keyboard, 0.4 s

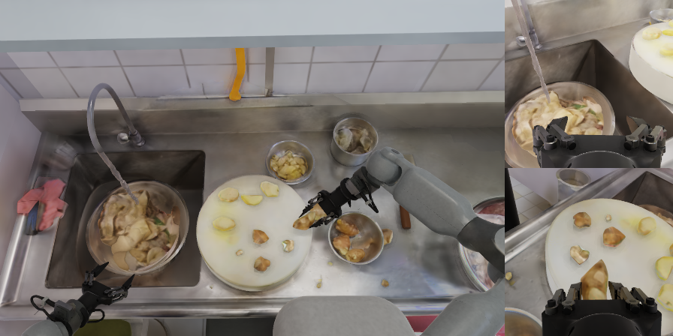R 150 1121 382, -62 73 -27, -59 -22 78, 42. L -403 1120 235, 30 60 74, 92 2 -39, 89. Camera 1255, -1 89 45, 100 1 0

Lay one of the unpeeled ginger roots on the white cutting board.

R> a24 f20 w2 k1 q1 j4 x42
